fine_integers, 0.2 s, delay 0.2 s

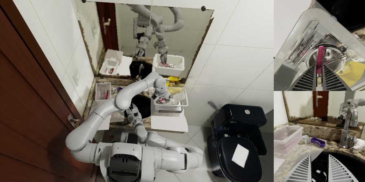R 486 38 101, 86 34 -37, 37 -93 0, 41. L 572 -249 144, 28 -30 -91, 75 67 1, 12. Camera -169 -42 1303, 56 3 -83, 8 -100 2
48611,3816,10093,-24005,-4609,-16238,4101,57208,-24863,14363,11223,25053,-2316,1195

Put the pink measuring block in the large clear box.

48613,3815,10094,-23997,-4619,-16239,4046,57290,-25246,14384,11226,25105,-2375,2695
